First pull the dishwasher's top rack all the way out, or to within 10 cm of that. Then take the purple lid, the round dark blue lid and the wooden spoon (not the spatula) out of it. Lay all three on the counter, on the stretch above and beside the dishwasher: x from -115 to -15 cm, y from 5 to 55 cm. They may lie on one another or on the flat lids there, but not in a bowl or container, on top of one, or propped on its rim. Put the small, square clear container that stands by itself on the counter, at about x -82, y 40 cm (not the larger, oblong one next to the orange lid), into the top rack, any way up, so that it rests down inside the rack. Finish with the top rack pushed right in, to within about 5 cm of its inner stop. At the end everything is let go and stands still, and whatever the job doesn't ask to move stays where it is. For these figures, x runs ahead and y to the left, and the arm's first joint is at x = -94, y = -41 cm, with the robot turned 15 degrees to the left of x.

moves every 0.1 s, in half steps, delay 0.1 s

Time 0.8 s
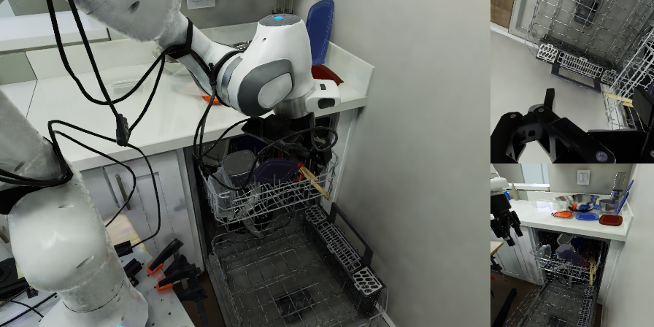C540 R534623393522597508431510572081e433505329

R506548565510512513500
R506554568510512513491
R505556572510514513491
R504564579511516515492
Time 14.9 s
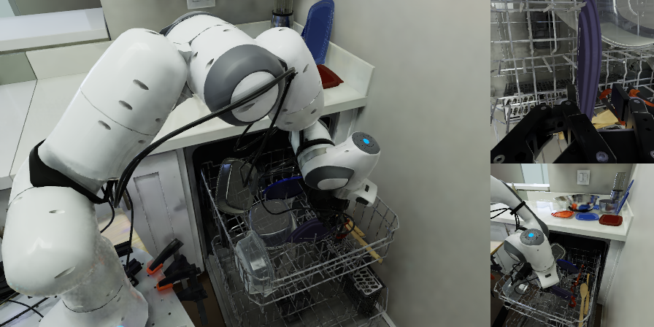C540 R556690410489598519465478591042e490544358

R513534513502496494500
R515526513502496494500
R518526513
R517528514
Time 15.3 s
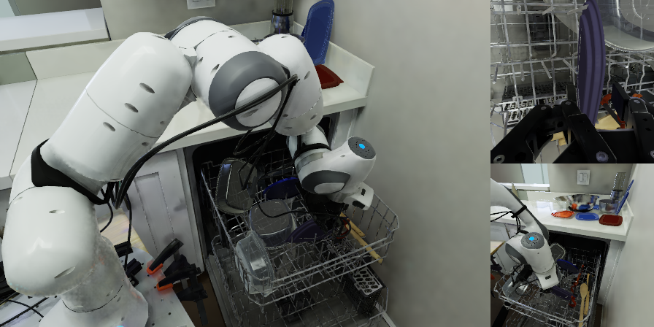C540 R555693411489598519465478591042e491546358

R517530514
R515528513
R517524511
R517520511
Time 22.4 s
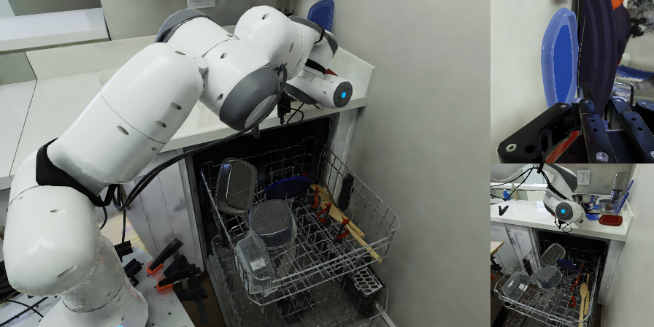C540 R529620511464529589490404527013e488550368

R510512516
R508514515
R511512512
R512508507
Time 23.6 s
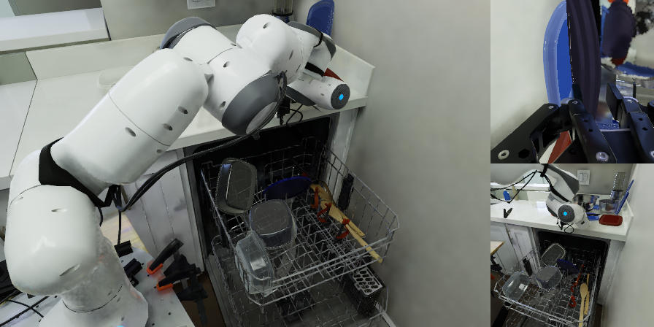C540 R530622515465528589490404526031e489554370

R500500497
hold
hold
hold
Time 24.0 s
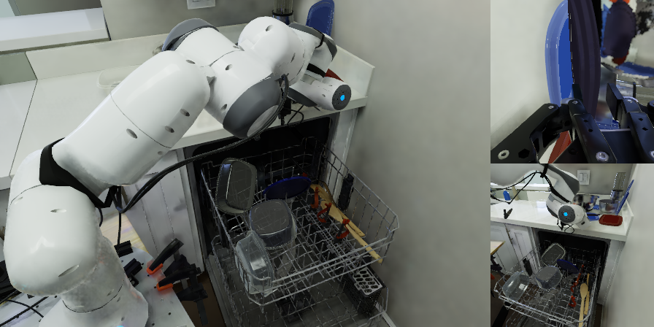C540 R531622514465528589489404526031e489555370

hold
hold
hold
hold
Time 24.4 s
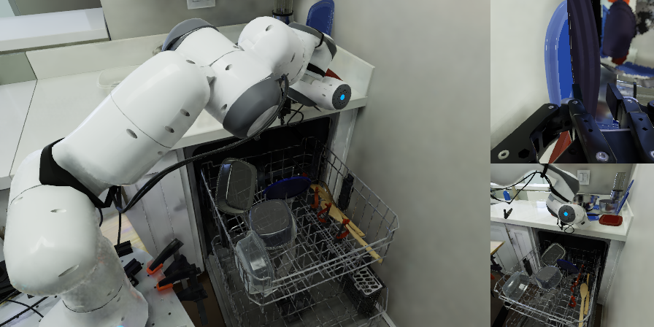C540 R530622514464528589490404526031e489555370

R498506499488500495500
R498510499476500491500
R500516500465500486507
R499518502454502480507
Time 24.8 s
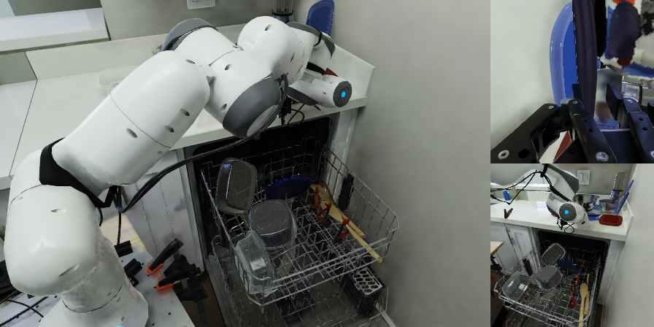C540 R530624514464533587489406531031e488554371

R497516503450502476511
R497514503448502475500
R499512502450502476508
R504514498450502476500
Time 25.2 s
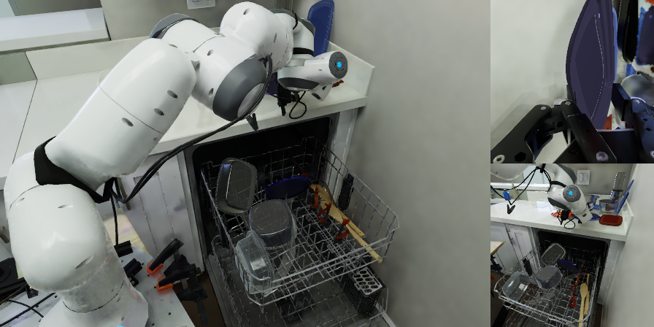C540 R529628515467557575480418554042e482552377

R507514495450502476508
R507510495451500477505
R508502494453500479508
R509498495454500480500
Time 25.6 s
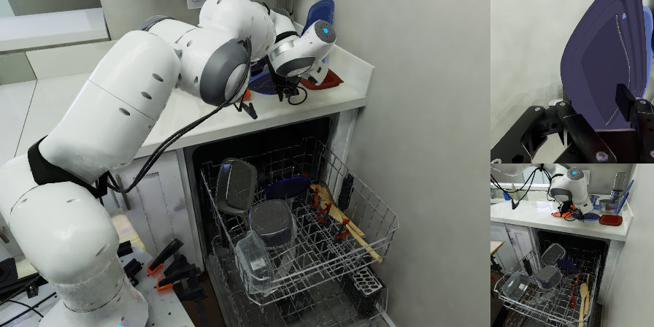C540 R529631515476578558472438573050e475552383

R522478471468500486500
R534462447479500490500
R538464420488502495500
R536470395490504497500
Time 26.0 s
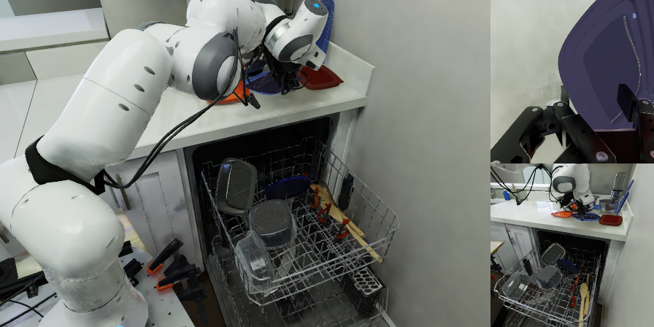C540 R530629512483588545468452582054e472553386

R524474381490504499500
R510482373490502499500
R504486368491502498500
R502492366493504496500
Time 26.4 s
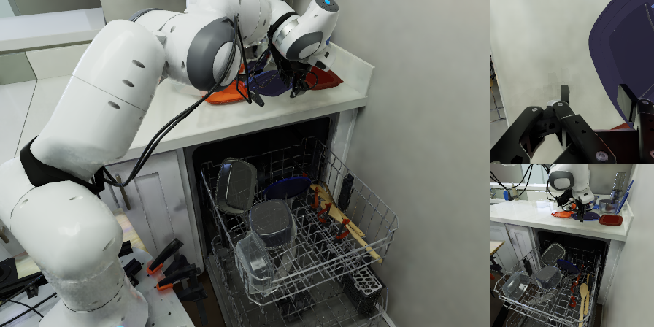C540 R536627501484590542471456585054e472546381

R496494390494502498500
R496494390494502498495
R498494387494502498495
R503494378494504498495
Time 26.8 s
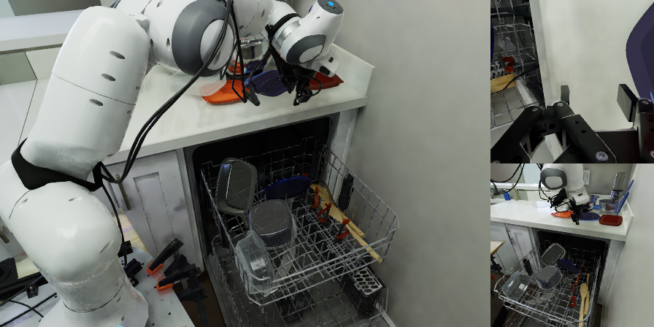C540 R538627488486591539473459587051e470537375

R502492395
R502494392495502496500
R500496388495504496500
R502500379495504496500
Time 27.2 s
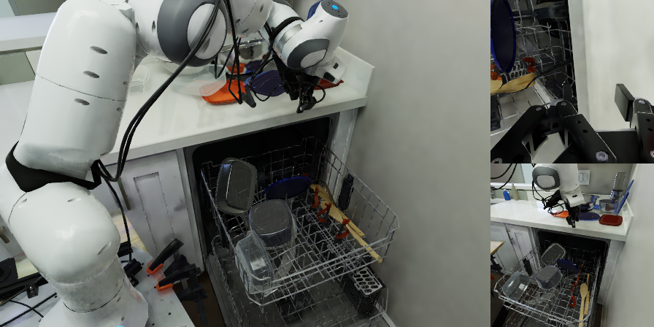C540 R540628476488593536476462589049e468531371

R499498395
R498512397497502497495
R497526401497502497495
R495542397497504497500
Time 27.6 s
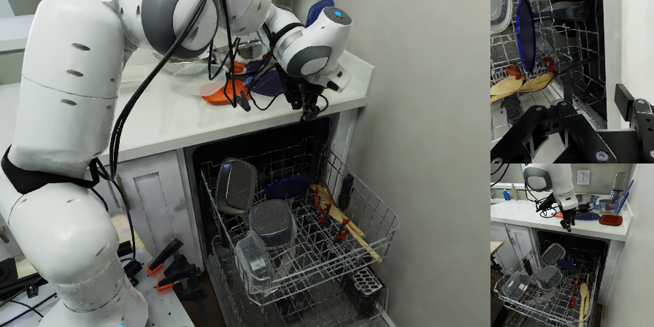C540 R541631465490594534477465591046e467527366

R494532414
R492542428
R488550443501502498500
R487564450
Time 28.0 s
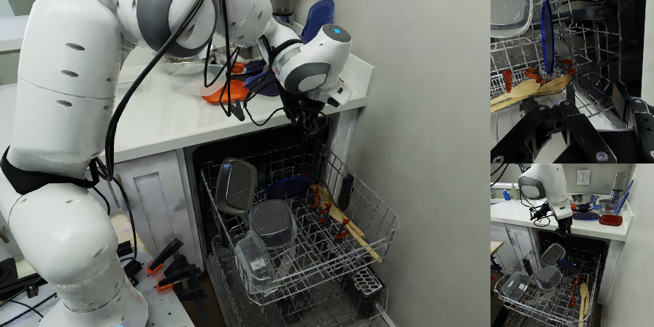C540 R542639456491595531479468592044e467526365

R489552460
R489564473
R491572482
R491586489
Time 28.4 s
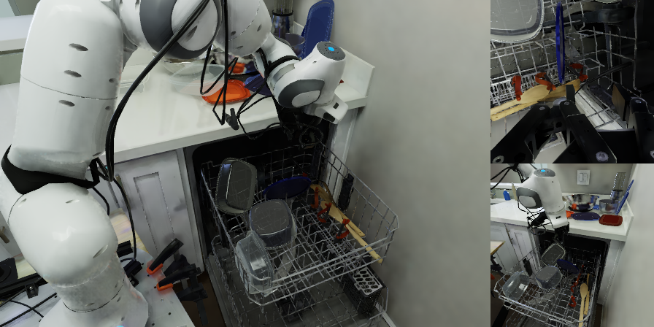C540 R540649452492595530479469593044e468527366

R495570491
R498574490
R499568492
R501562493
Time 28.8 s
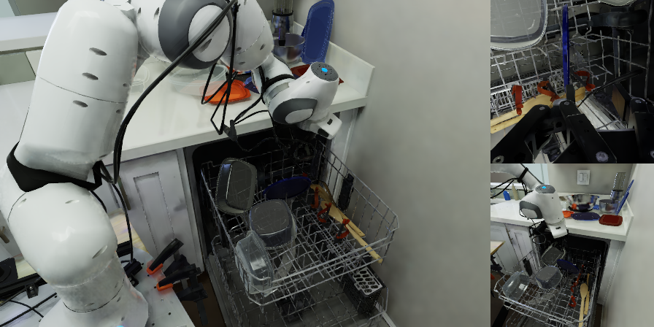C540 R538661452492595530479469593044e471532369

R504556493
R505542494
R508532494
R511524496
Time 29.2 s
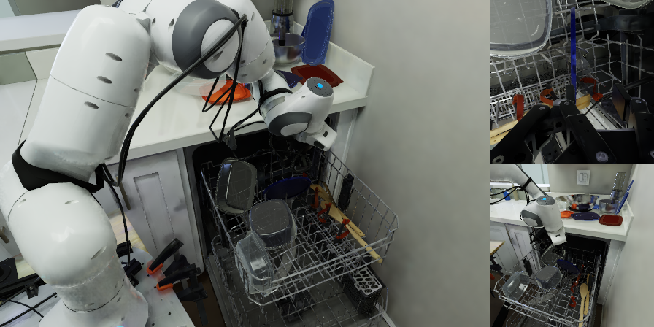C540 R537670452492595530479469593044e473536371

R511520496
R511518496
R511518496
R511518496
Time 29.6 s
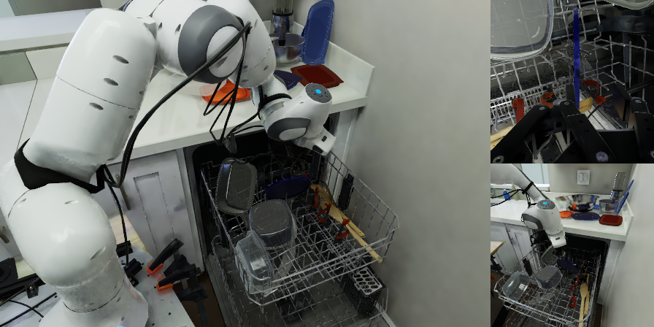C540 R536673452492595530479469593044e475538372

R511518496
R511514496
R512508495
R512502495
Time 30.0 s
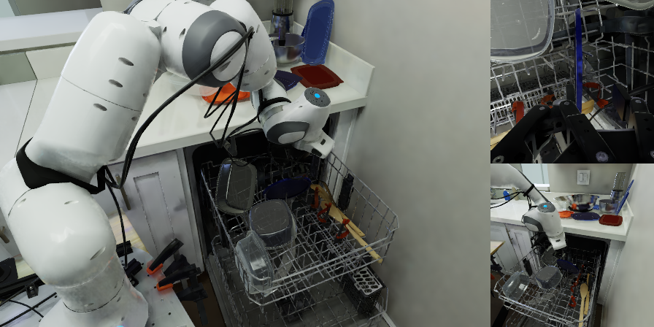C540 R536676452492595530479469593044e475539373

R514498493
R514496493
R511498493
R507498495
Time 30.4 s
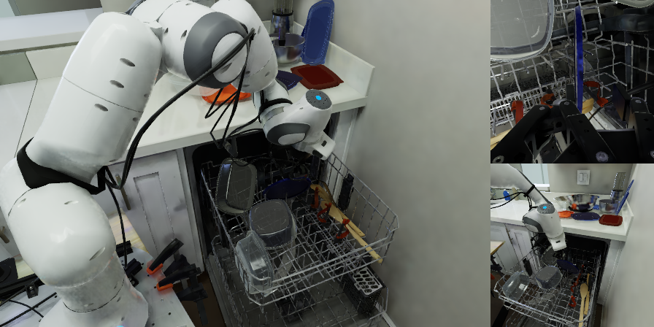C540 R537676452492595531479468592044e476540373

hold
hold
hold
hold
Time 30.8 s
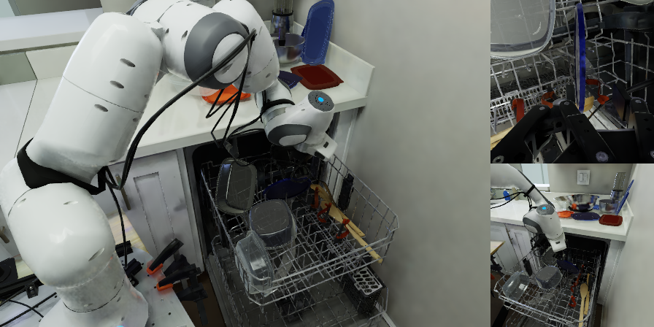C540 R538676452492594532479467592044e476540373

hold
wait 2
R502524501503498500500
R503544503506494502500
R504546501504494501500
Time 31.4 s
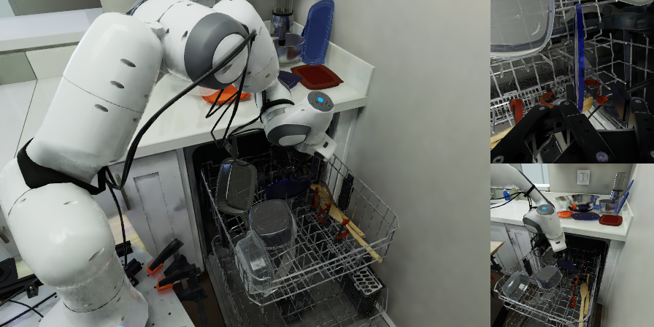C540 R537677452492594533479466592044e477540373

R508554506
R508550512504498501500
R506544518
R503540518
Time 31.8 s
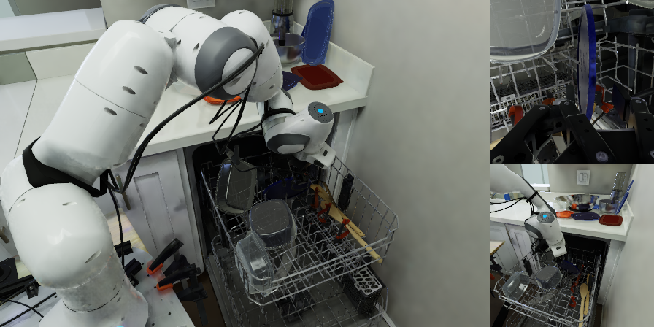C540 R537685452490593534477465591044e480545374

R504532517
R504526514
R505518512
R504518511
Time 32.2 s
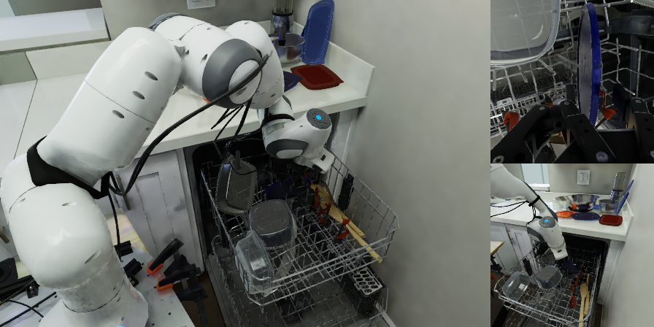C540 R537689454490593535477464590044e481549375

R504518511
R504520511
R502520510
R504516508
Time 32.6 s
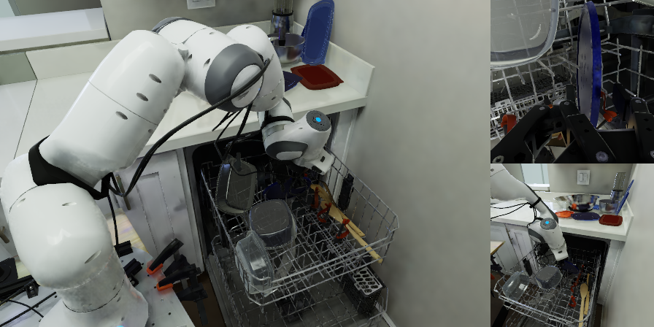C540 R537690455490593535477464590044e482550376

R503510505
R505506504
R505504504
R503502503500500500460
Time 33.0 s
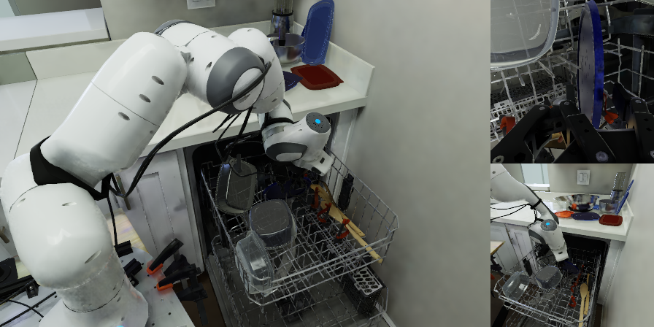C540 R537692455490593535477464590044e482551376

R503504503500500500460
R502504501500500500460
R502504501500500500475
R500502500500500500491
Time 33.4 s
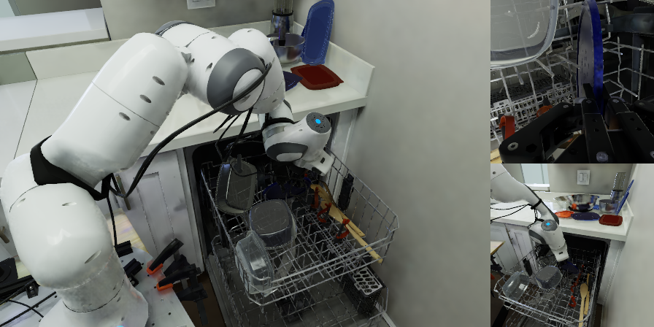C540 R537692456490593535477464590008e483552376

R500502500500500500492
R500502500500500500492
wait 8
R503474490
R505446478
R508414465
R510384454
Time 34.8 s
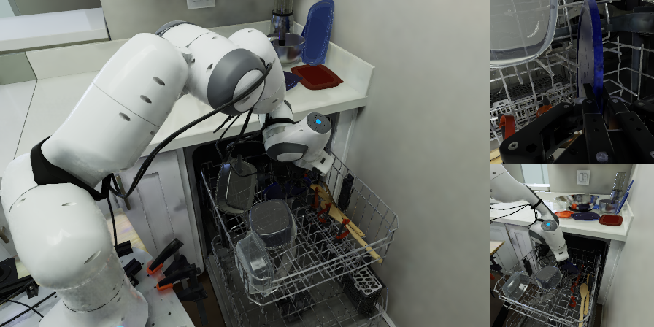C540 R538691456491593536477463590008e483551375

R506362440500498503492
R499354426502496504492
R494348414505494507492
R490344406508492506492
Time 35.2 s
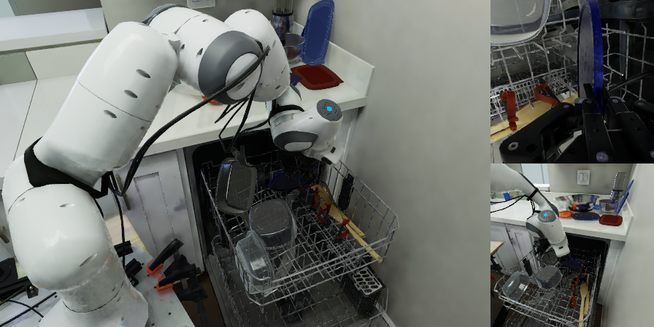C540 R544677453492592539477460589008e481543370

R479382422506494508492
R479380422511492509492
R479376425512492510492
R483360423519492511492
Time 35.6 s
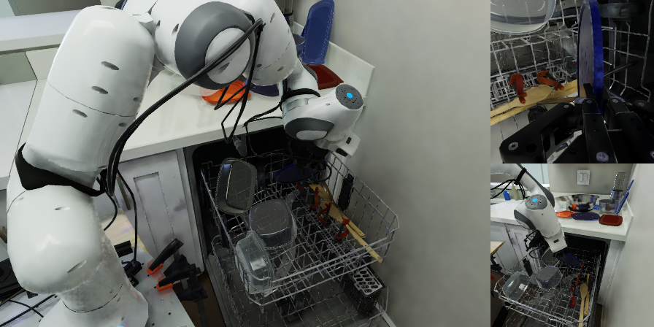C540 R547660444489590543475456586008e478532360

R489344423524492512492
R487332434531492513492
R485328446537492515492
R479338472540492518492
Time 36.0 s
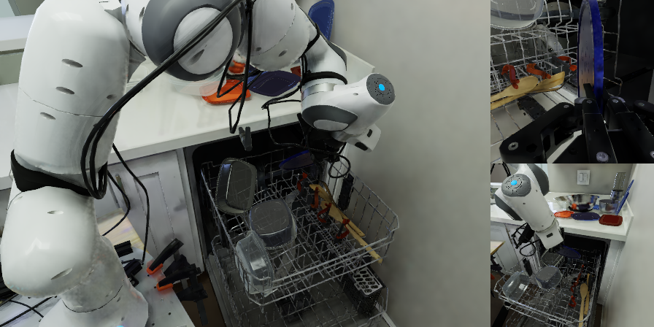C540 R551638435482581556474441577008e475524350

R477352494544494519492
R479368519546494520492
R482382537549494520492
R481394560549494520492
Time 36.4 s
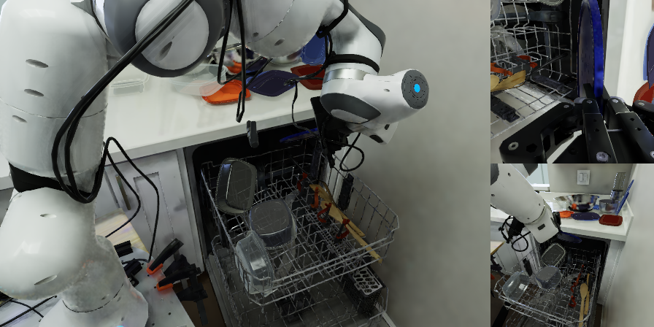C540 R551621435475567570477425563008e472520344

R480402577549496520492
R478426591541496519492
R476448597536496517492
R475462599530496514492
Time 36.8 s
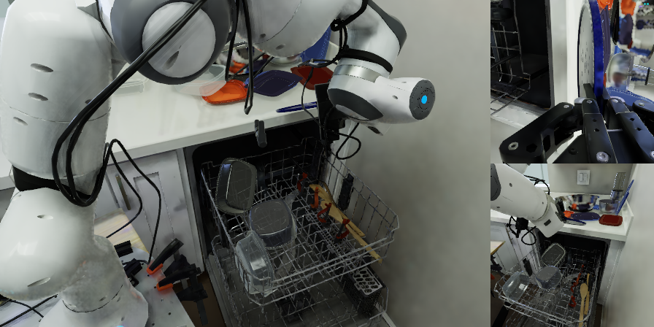C540 R549608446470547583483412544008e475522343

R473476598524496512492
R473484598519496511492
R472490599515496510492
R479492571510498506492
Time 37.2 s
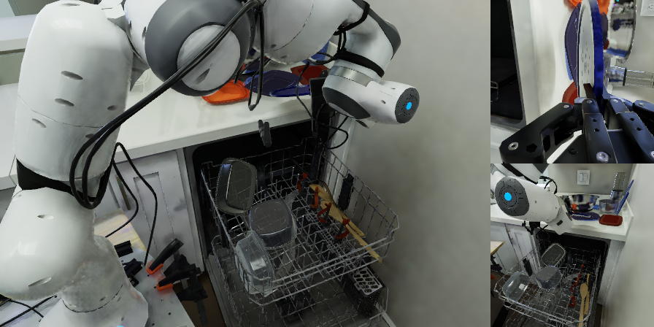C540 R546605460466535587487406532008e479526346

R480498574507500504492
R479500579507500504492
R474500590507500504492
R479498571505500504492
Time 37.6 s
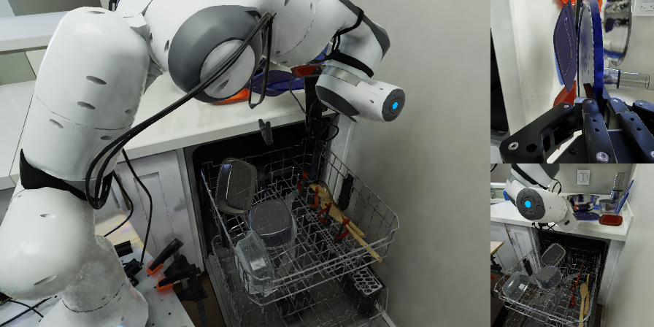C540 R543606471465531589489405528008e482530350

R478502576506500505492
R477504580507500504492
R475506592509500505492
R479504571506500502492
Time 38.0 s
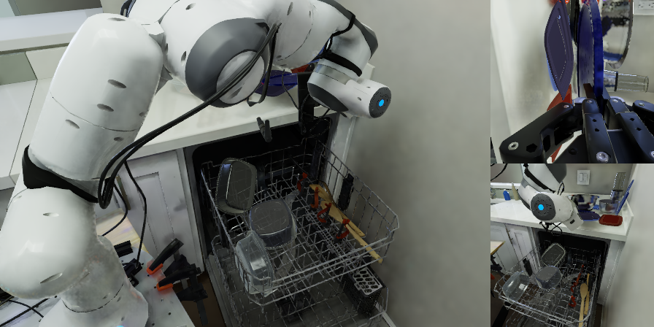C540 R540608482465528589490404526008e484534354

R476512576505500504492
R476516579
R478512570505500504492
R477516572
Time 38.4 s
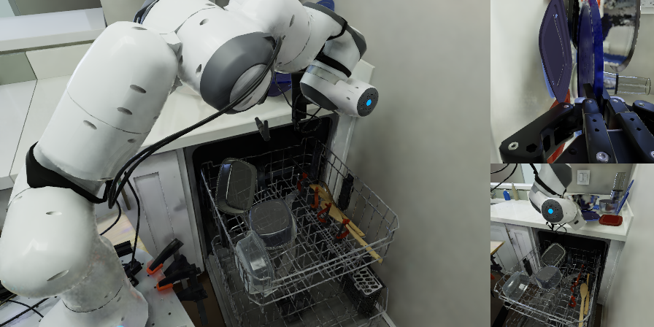C540 R538611492465526590491403524008e486539359

R476518566
R478516560
R479512553
R483508546
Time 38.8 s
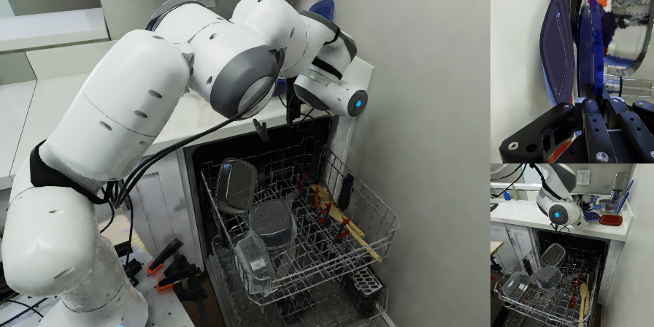C540 R535615500464525590492403523008e487544363

R484504538
R485502534
R484500531
R483500530
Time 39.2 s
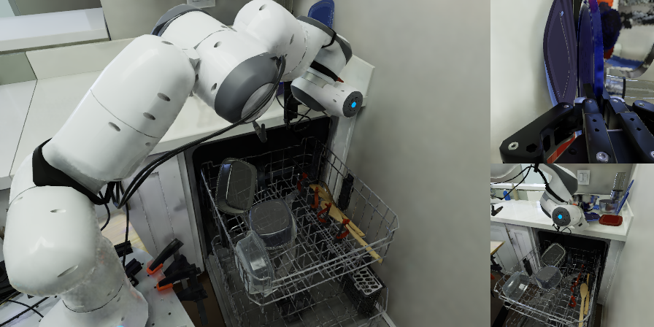C540 R534618504464524590492403523008e487547366

R483500530
R481500529
R484496526
R485494521
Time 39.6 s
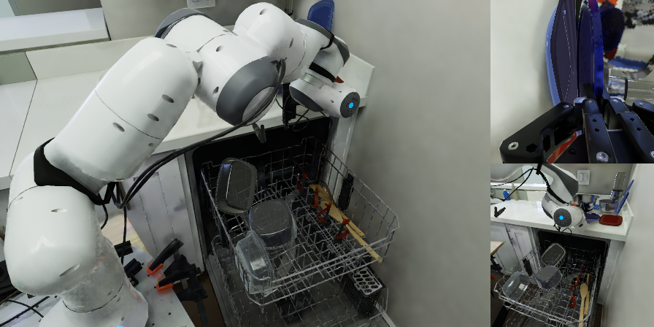C540 R533620506464524590492403523008e488549367

R486490517
R487490515503500500523
R487488513503500500523
R487490513503500500523
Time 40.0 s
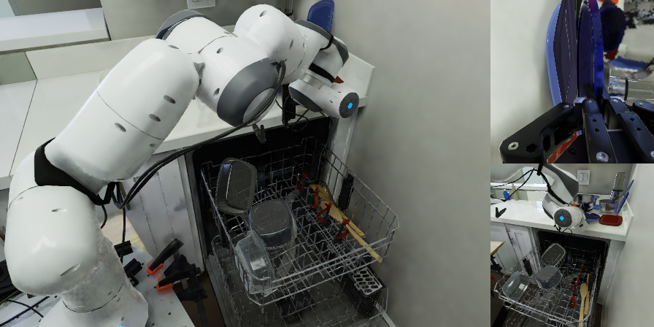C540 R533620507464524590492403522014e488549368

R487492510500498500511
R489494507
R495496503
hold
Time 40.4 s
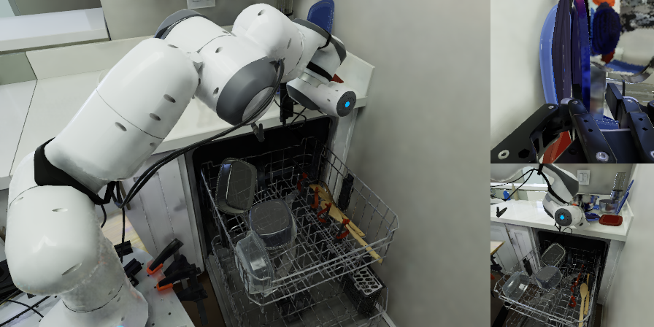C540 R531619509464523590492403521031e487549369

R502502494
R502502494
R501502496
hold
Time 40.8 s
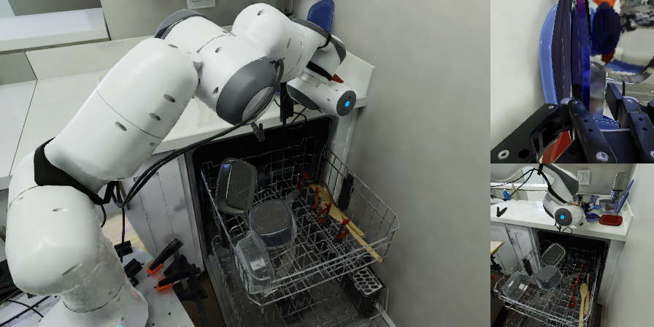C540 R532619509464523590491403521031e487549369

hold
R496498499
R497498497
R498496499
R500496497
R500496497
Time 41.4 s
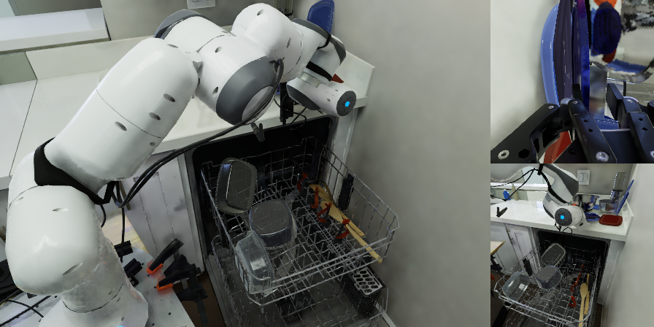C540 R532619509464523590492403522031e487549369

R498498499
R497498497
hold
hold
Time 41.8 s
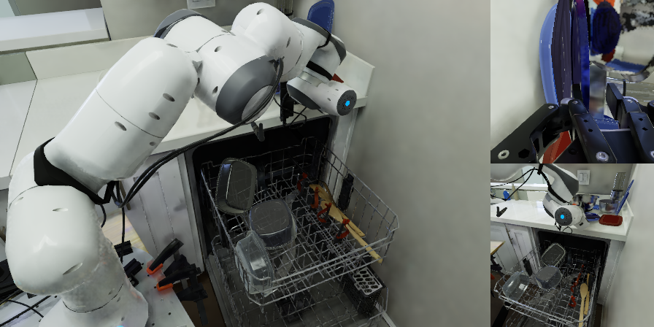C540 R532619509464523590492403522031e487549369

hold
R497502497
R497502497
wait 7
R498504499488500495500
R498506499478500492500
R500508500465500486506
R502506504457502480506
R502506507451504477510
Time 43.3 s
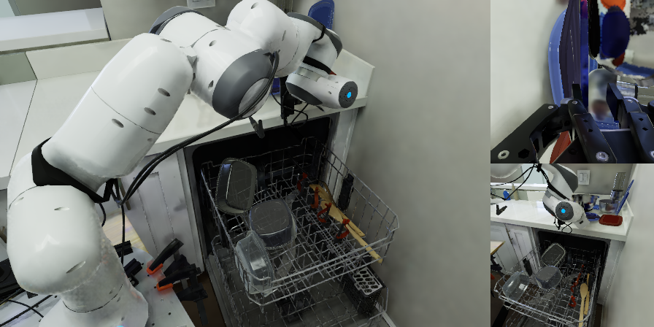C540 R531620507463534587489406532034e484547370

R504506511451504475500
R505510512452504476508
R510514513452502476500
R513516516454502477508
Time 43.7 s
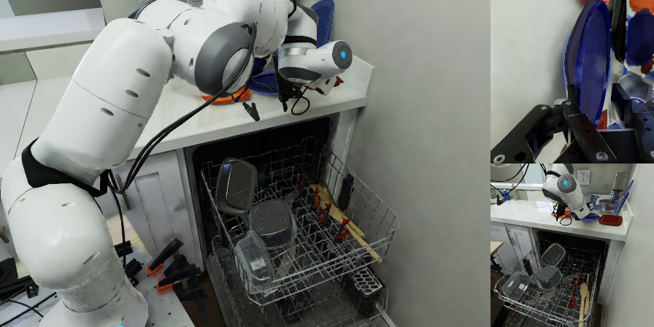C540 R530621507468560574479420556043e477542374

R514516517454502477500
R510516519455500478508
R509516521454498480500
R517502504463498482505
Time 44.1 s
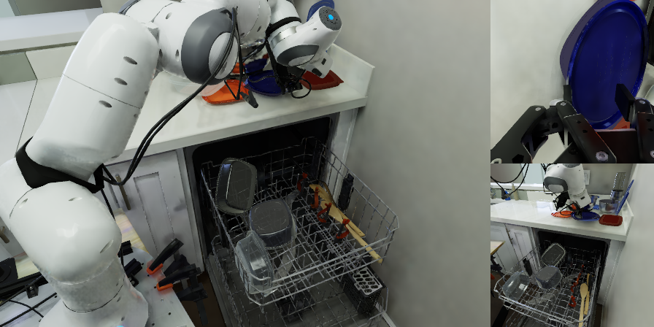C540 R530622506477580556472439575051e471542380

R528492492472498487500
R540488465484502492500
R548486446491506495500
R542488441494506498500
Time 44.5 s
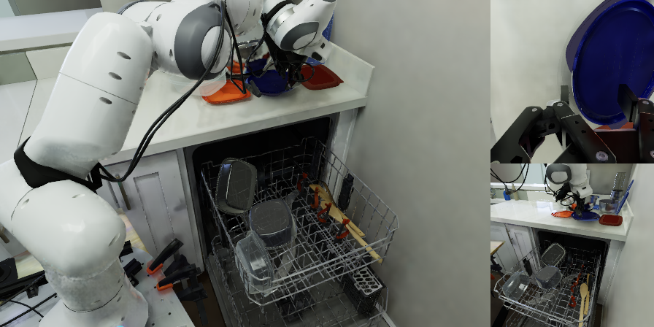C540 R532619503483588544470452583054e468542382

R533494429494510501500
R527500418494512501500
R526508410495516503500
R517508430496512502500
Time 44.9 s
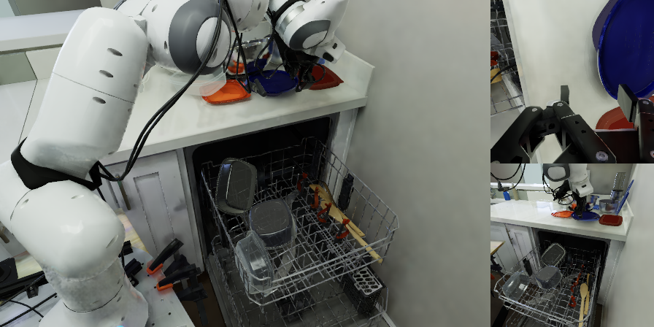C540 R540617493486589543475455586054e469538378

R517510430497514500500
R521510431500516500500
R526512422500520500500
R517510439500516500500
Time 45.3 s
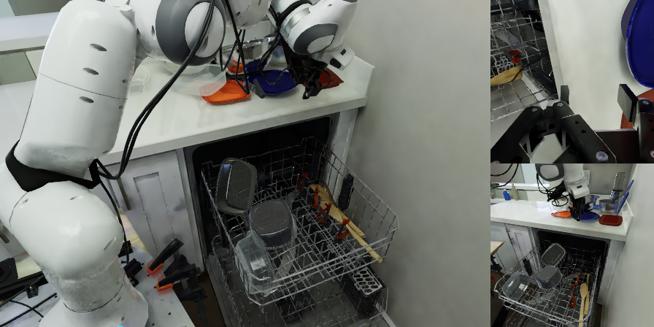C540 R545618482489590542483457589054e468533373

R519510437499516502500
R520508436500518503500
R526512428502520501500
R521510444502516501500
